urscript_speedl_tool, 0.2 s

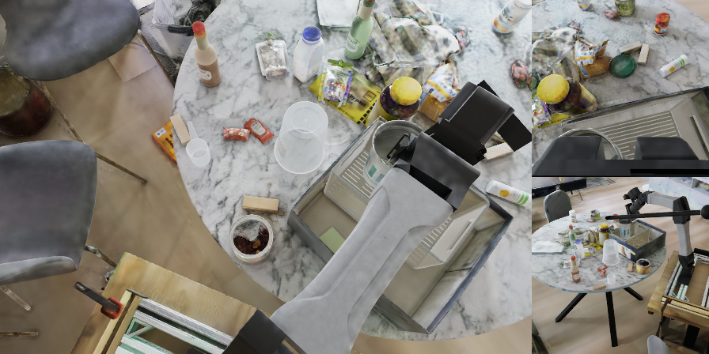R 253 553 226, 49 75 44, 56 11 -82, 5. Camera 749, 0 94 35, 100 0 0

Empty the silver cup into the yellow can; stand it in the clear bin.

speedl(in_tool([-0.097, 0.019, 0.092, -0.01, 0.03, -0.01]), a=5)
rq_move(255)
